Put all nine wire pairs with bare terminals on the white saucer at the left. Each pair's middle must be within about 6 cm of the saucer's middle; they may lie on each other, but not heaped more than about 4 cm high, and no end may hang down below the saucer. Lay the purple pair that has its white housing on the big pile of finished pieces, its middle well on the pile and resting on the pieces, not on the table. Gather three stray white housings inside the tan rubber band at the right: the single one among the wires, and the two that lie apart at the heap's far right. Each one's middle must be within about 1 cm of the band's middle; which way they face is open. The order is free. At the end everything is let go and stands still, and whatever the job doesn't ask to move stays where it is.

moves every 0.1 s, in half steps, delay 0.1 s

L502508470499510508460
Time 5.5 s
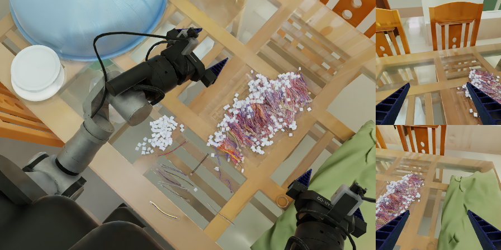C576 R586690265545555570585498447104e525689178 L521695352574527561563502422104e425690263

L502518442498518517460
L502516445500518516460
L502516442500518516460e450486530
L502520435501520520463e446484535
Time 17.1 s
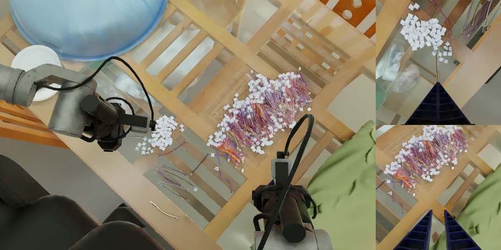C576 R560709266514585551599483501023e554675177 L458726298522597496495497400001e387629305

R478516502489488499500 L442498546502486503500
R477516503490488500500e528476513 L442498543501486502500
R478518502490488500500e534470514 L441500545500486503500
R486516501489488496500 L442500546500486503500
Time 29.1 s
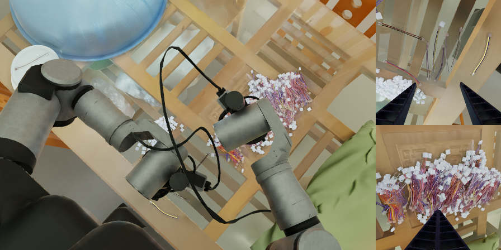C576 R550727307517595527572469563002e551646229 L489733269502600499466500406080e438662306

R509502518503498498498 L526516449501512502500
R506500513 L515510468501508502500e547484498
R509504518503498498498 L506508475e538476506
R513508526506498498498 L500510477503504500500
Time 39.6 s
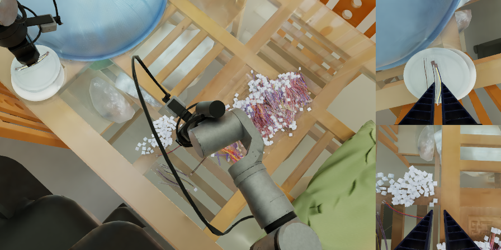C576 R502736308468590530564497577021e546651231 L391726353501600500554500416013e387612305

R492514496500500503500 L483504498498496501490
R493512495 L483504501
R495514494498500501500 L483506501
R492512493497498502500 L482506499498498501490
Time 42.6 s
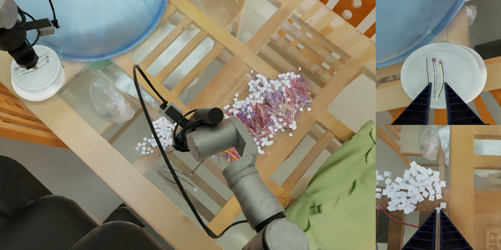C576 R498745306465589529563499577008e542655230 L388732352500600499557499418025e388616306

R500432497 L500438503
R499444506 L502454503
R496476508 L506490498
R500496503 L503502495
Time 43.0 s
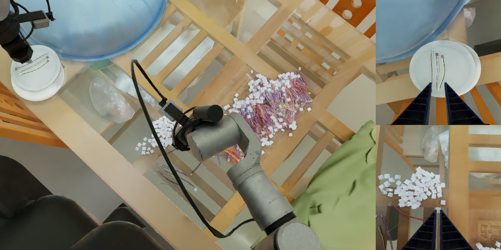C576 R499737306465589529563500577008e546652230 L388724353500600500557500418025e387611305

R500496503
R500496503
R500496503
R500496503
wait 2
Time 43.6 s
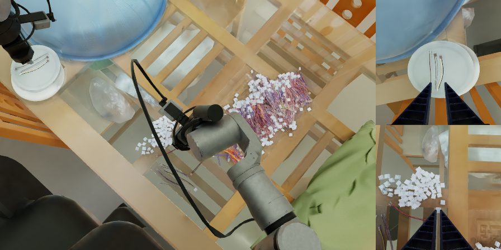C576 R499737306465589529563499577008e546651230 L388724353500600500557499418025e387611305

hold
hold
R511486491 L524494486500500500540
R525474483499502498493 L550488470500498500540
R529472482499504498493 L562486471502500499540
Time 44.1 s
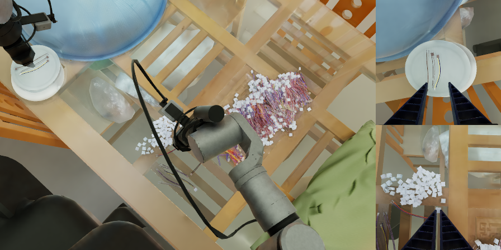C576 R500735305466589529564500577008e548651229 L390724351499600499558500418049e387610304

R528480480499502498493 L563492470500500497540
R534486475498502497493 L566496468500500497529
R537488476498504497493 L566500468502500499512
R536490474498504497493 L568500469
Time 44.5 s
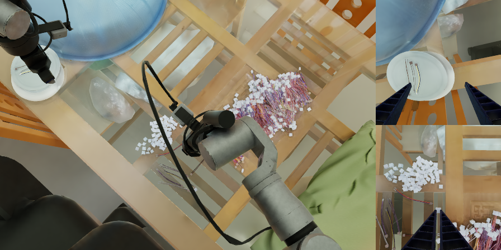C576 R507731300468590528566500575008e555648225 L402722344499600499559500420098e386606303

R537492473 L569500468500500497500
R537496473496502498493 L566500468
R536498471496504498493 L565502466499498498500
R537498473498504497493 L568504464
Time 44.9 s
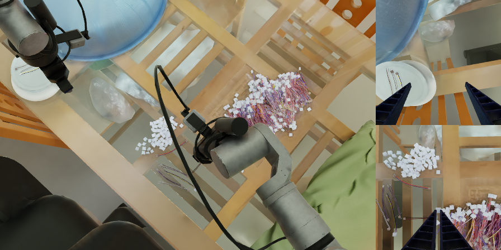C576 R515729295470591527567500574008e560646221 L415722337500600500561500421099e387606304

R539498472498504497493 L566504468
R538500470496504498493 L565504466502500499500
R538502470e519506469 L568504466
R536502471496504498493e518508471 L567504465499500498500
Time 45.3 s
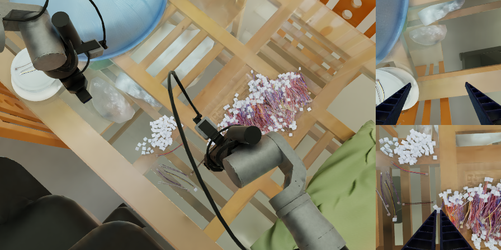C576 R523728289473593526569500572008e565644216 L427723330499600500563501422099e389609306

R536502471498504497493 L565502466
R537500473498504497493 L566504468500498497500
R537502473 L566504468
R536502471496504498493 L565504466500500500500
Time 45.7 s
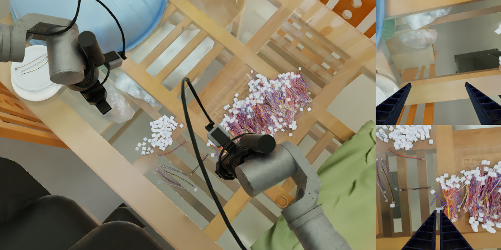C576 R530728284475594525571500570008e569644210 L439724323500600500564500423099e393615309

R538504470496504498493 L567506465500498500500e527550517
R536504471496504498493 L566506468e525548516
R538504470 L561506467
R538504470498504497493 L565506466500498497500
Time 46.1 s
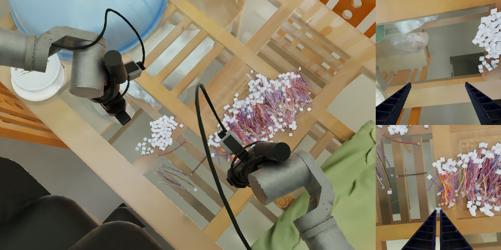C576 R538728278477594524573500569008e572642205 L452726316499600500566500425099e398624313

R537504473498506497493 L565506466
R536506471e509506470 L563506467500498500500
R539508469496504498493e508506468 L565508466
R538508470496506498493 L562508469
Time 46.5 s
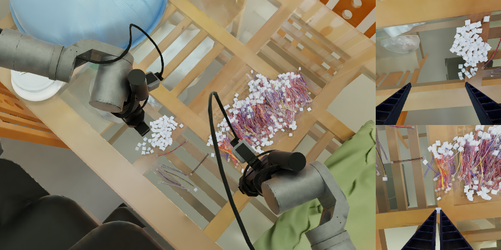C576 R546729273480595523574500567008e575642199 L464727309500600499567500426099e407632316

R536506474498504497493 L559508468502498499500
R538508470 L562510469
R536508471496502498493 L562510469500498500500
R538510470496504498493 L560510470e556544494
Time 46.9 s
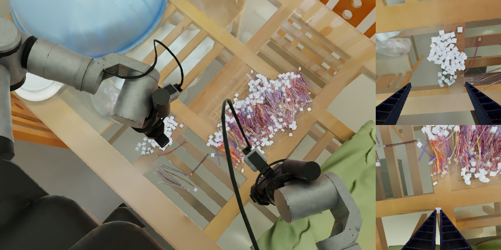C576 R554730267482596521576500565008e576641194 L477729302500600500568500427099e418640317

R539510472498506497492 L563510470502498499500e557544491
R539510472496506498492 L561512467499496498500
R537512473 L560512470
R539514472498504497492 L559514471502496499500
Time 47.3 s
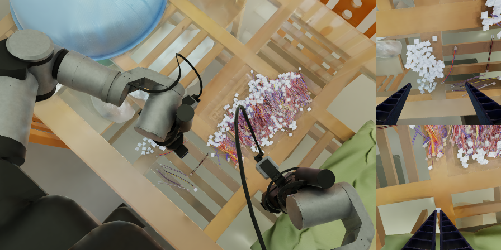C576 R561731262484597520577500563008e577640190 L489731295500600499570499428099e430648315

R536514471498506497492 L554514472
R519510482 L535508483
R520516484497502500492e498514488 L527510489
R522520483 L525514490
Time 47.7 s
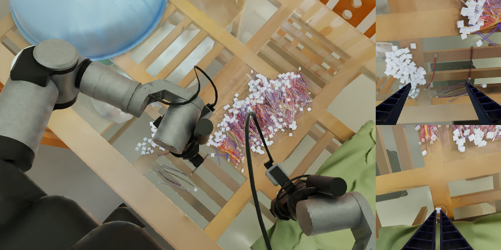C576 R567733258486597519579499562008e578640187 L498734290501600500571499430099e440652312

R519522482497504500492 L526516487500498500500
R517518486 L524512491
R516516488 L519508492
R511514488499502498492 L516506495
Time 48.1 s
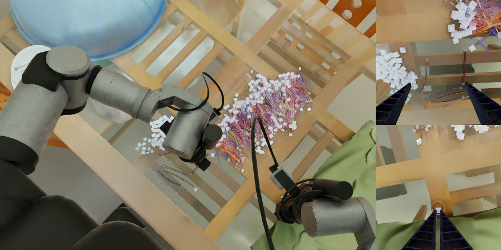C576 R571736256487597518579500561008e578642185 L502736288500600500572500430099e444654310

R510512490 L513506494
R510510490 L513506494
R511510488 L513506494
R510512490497502500493 L515506496
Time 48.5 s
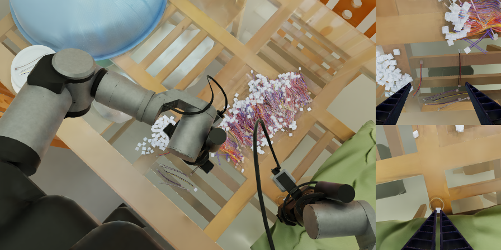C576 R573738254487598518580499561008e578642185 L504738286500600500572500430099e446655309

R507510492 L510504497
R501506494 L507502499
R498504497 L504500502
R498504497 L503500500
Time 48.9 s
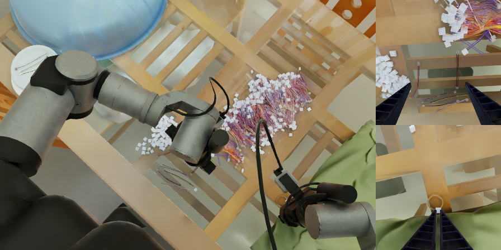C576 R574739254488598517580499560008e578642184 L505738286500600500572500430099e447655309

R498504497
R498504497
R499504498
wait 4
R497508502 L499516498500492500500
R492518506 L495530497500484500500
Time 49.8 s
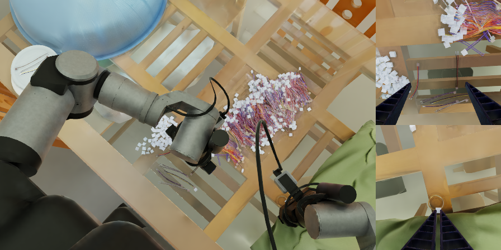C576 R574740253488598517580500560008e577643185 L506739286501600500572499431099e447656308

R491520507 L491532495498490501500
R495518507 L493524498
R498512504 L497516500
R498508504 L496512498
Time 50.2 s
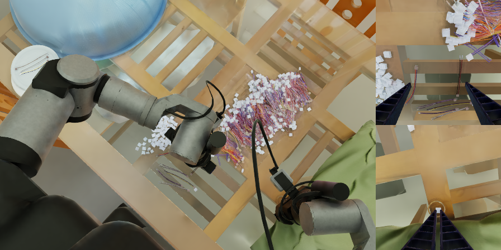C576 R572743254488598517580500560008e576645186 L505743286501600500576499435099e447658307

R498504504 L498508497
R497502505 L496508498
R498500504502502499514 L496506498500500503460
R500500503502502499508 L496504498500500503460
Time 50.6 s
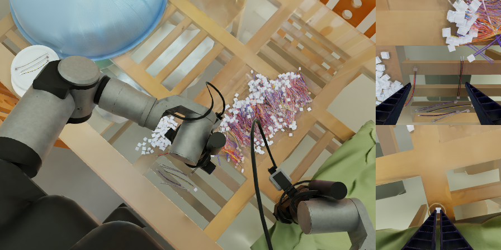C576 R572744255488598517580500560009e576645187 L505745286501600500576499435092e447658307

R498498501500500500505 L499502498500500500460
R503498500 L497502500500500500460
L496502501500500500460
L497502500498500501464
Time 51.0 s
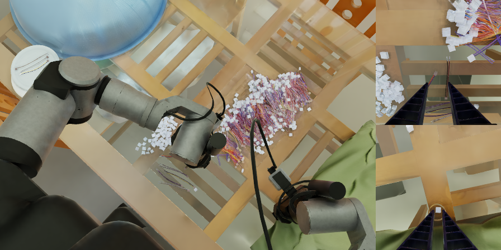C576 R572744255488598517580500559016e576646187 L505745286501600500576500435030e447658307

L499502498498500501479
L500502497500498500494
L500502497500500500494
L499502498500500500494
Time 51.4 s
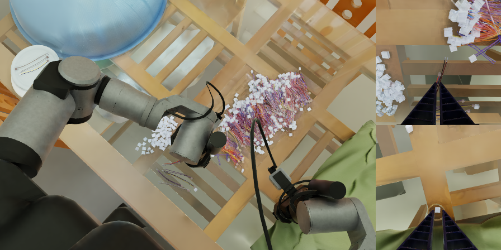C576 R572744255488598517580499559016e576645187 L505745286500600500576500435008e447658307

R500470500 L499468498
R500440500 L499432498
R501454504 L508444504
R498486504 L507480502
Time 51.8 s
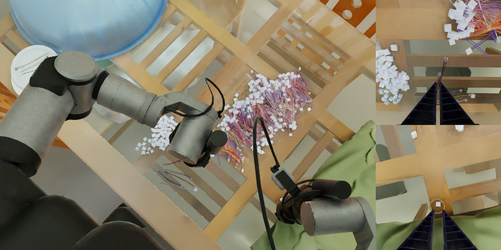C576 R572737255488598517581499559016e577642186 L504738285500600500576500436008e446656309

hold
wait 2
R489492499500498500504 L477486516
R477484500 L453474527500502500494
R474480503 L447472530
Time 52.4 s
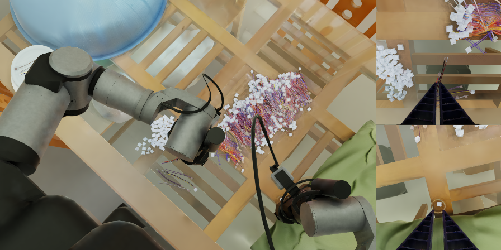C576 R570736255488598517580500559018e578641186 L501735287500600500576500435008e444654310

R473486504 L447480527
R470490504500496500500 L441486532
R467492503 L439488533
R465492505 L441490532500502500494
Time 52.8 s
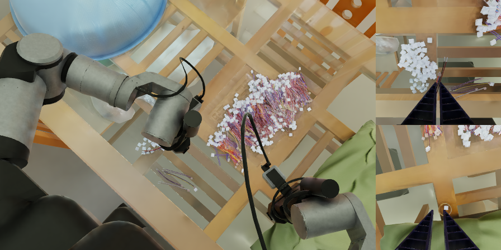C576 R565733256488598517580500560019e578640186 L489731294500600500576500435008e431648315

R465494505500496500500 L441490532
R464496506 L442492530
R464496506 L441492532499502498494e433478497
R463496504501496502500 L439494533e433476492
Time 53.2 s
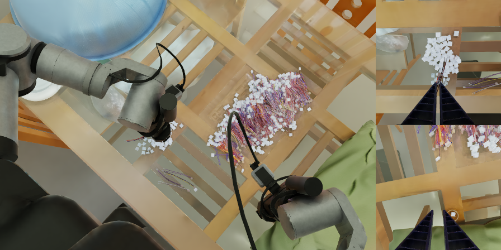C576 R558732257488598516579500561019e578641188 L477729301500600500575500434008e418642316

R464496503 L441494532
R464498503500496500500 L441494532
R464498503 L439494533500502500494
R465498505 L439496533
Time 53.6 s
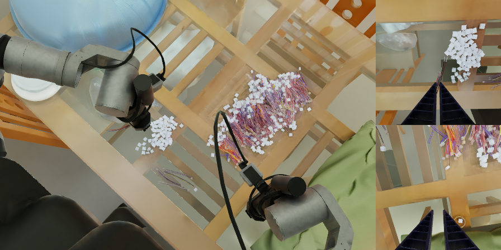C576 R551731257487598516578500563019e577642190 L464728308500600500574500433008e406636314

R465500505500496500500 L442496533
R463500504e492518509 L438496534
R464498503500496500500e492518509 L439496536502500499494
R463500504 L439498536
